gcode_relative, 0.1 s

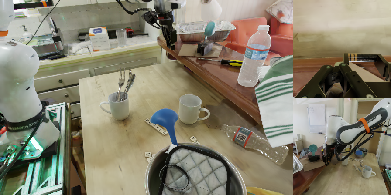R 640 185 202, 18 -4 -98, 8 100 -2, 50. Camera 254 -590 496, 25 78 -57, 94 -33 -5

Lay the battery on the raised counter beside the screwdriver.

G91 G1 X11.4 Y-22.6 Z4.2 A0.0 B-0.1 C1.6 S10.1
